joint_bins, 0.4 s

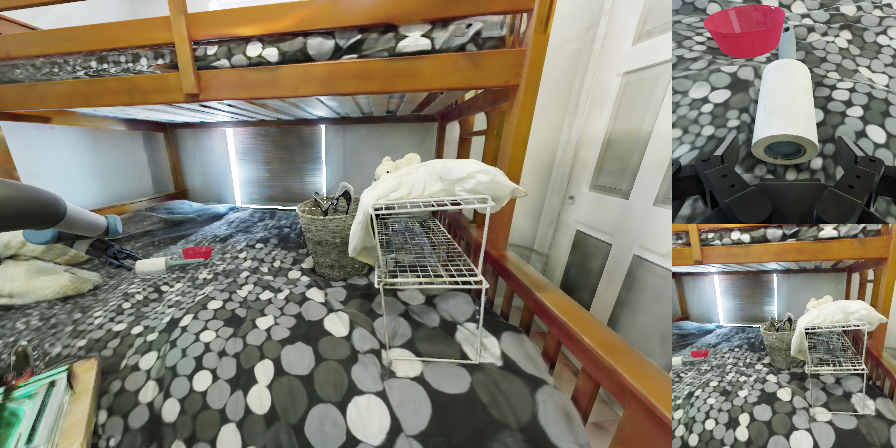R joints -100 -19 42 -96 -140 105, 789 -191 37, -32 -72 -62, -94 33 10, 85. Camera -396 -289 475, 76 -57 -30, -60 -80 -1

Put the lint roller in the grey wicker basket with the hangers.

127 128 131 123 128 126 255
